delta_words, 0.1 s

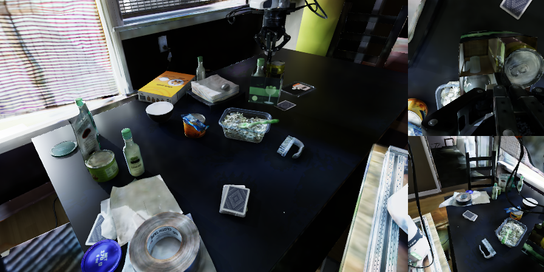R 239 275 865, 0 100 -1, 93 -1 -36, 3. Camera 525, -2 59 81, 100 3 0

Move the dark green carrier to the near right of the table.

R right 2 down 43 away 14 tipaway 0 close 3
